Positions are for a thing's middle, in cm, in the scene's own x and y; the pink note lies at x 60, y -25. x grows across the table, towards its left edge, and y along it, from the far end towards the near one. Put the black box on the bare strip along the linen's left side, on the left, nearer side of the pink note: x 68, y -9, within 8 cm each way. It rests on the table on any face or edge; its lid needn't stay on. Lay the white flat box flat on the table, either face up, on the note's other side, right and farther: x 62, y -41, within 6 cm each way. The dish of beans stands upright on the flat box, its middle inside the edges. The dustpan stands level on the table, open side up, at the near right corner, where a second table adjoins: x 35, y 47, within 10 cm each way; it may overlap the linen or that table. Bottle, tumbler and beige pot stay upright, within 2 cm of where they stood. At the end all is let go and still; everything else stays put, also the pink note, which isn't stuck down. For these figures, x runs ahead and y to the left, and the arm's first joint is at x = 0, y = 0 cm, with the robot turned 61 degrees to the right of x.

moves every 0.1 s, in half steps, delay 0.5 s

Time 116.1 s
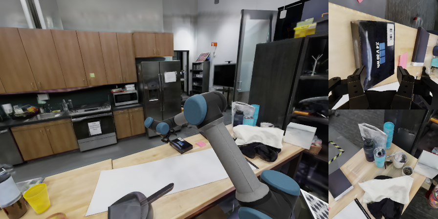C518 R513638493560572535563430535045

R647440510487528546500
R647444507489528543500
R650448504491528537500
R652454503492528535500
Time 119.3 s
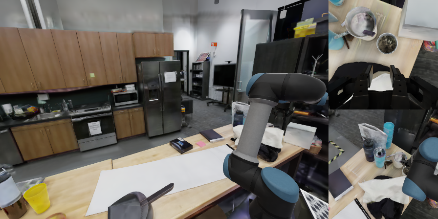C518 R724607491515596522571505430030

R511514499
R504508500
hold
hold
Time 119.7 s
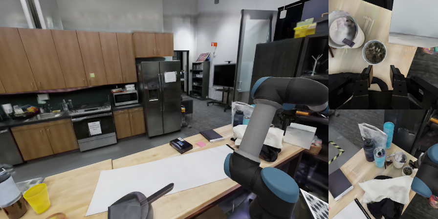C518 R736619490516596523571505429030

R503510501
R504518503
R508540507
R510558511
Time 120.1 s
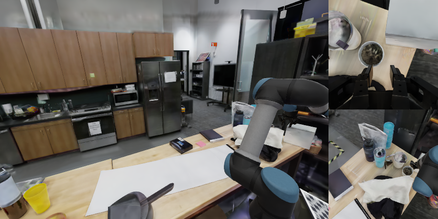C518 R738622490516596523571505429030

R513584518
R515596522
R515598522
R514592520
R512574516
R509560514
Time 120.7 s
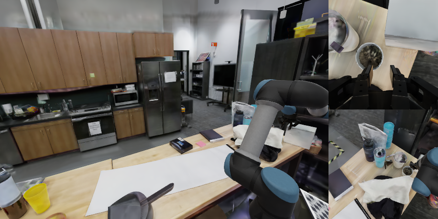C518 R740629492516596523571505430030

R506538508
R503526507
R502512504
R501504502
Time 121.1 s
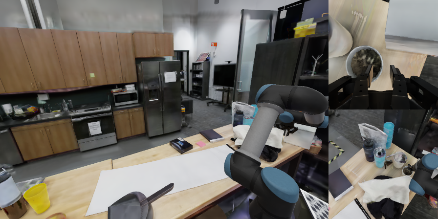C518 R743645495516596523571505430030

hold
hold
R498502501
R500504500
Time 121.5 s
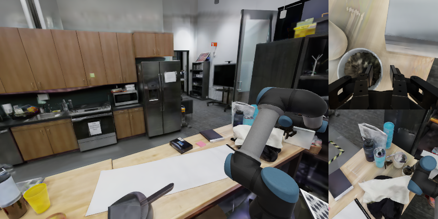C518 R744652497515596523571506430030

R501506502
R501506502
R501506502
R501504502
R501506502
R501506502
R500506500
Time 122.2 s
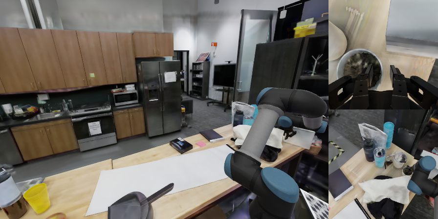C518 R744653497516596523571505430030

R500500500
hold
hold
hold
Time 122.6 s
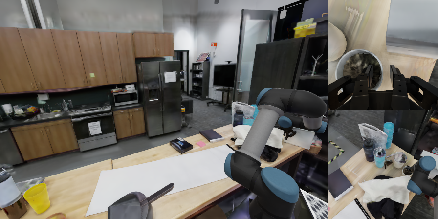C518 R744654497516596523571505430030

hold
R500500500500500500470
R499498498500502500470
R499498498500502500470
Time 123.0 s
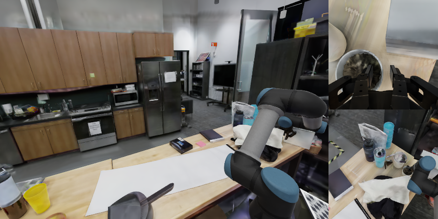C518 R745654498516596523571505430030

R499498498500502500485
R499498498500500500494
R500496500500500500494
R498490496500500500494
